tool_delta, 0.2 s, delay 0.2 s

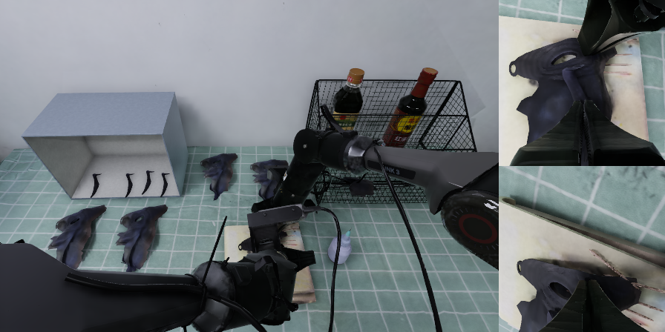R 55 515 302, -28 94 -19, 88 33 33, 0. L 47 493 228, 10 84 53, 98 -18 9, 0. Camera 561, 1 72 69, 100 -1 0

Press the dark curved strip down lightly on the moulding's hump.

R504493463499499500500 L514506481500501498500
